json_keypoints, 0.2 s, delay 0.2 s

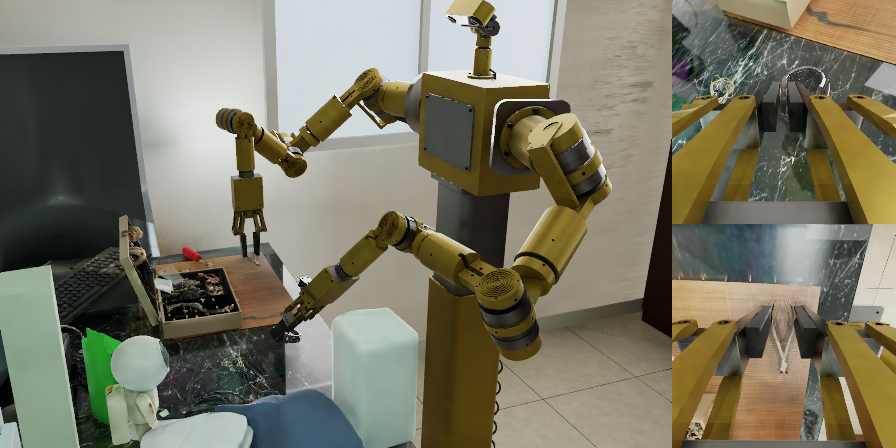R 467 -337 20, 0 1 -100, -100 -1 0, 24. L 520 177 37, 47 -47 -75, -84 -50 -21, 9. Camera 843 1413 749, -32 -88 -34, -94 34 0
{"right": {"points": [467.3, -337.9, 139.6, 488.7, -336.9, 19.5, 444.9, -337.1, 19.7]}, "left": {"points": [463.0, 233.4, 126.2, 507.5, 169.8, 33.6, 531.6, 184.3, 39.7]}}

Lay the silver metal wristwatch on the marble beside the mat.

{"right": {"points": [466.8, -346.4, 135.0, 484.7, -345.6, 14.9, 448.2, -345.7, 15.0]}, "left": {"points": [461.7, 234.4, 116.6, 508.9, 172.5, 24.6, 527.6, 183.8, 29.3]}}
